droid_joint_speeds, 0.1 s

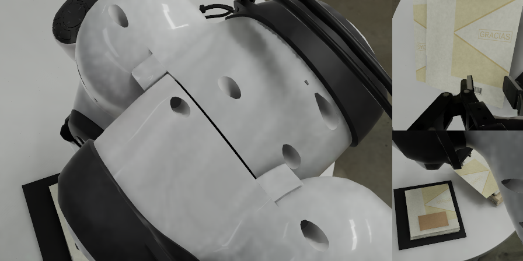R joints 45 42 -28 -111 -14 154 -7, 623 145 157, 22 -36 -91, -65 64 -41, 42. Camera 1 217 1032, 54 -9 -84, -17 -98 0

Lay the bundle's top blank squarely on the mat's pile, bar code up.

[0.98, 0.78, -0.59, -0.10, 0.10, 0.09, 0.88, 0.59]
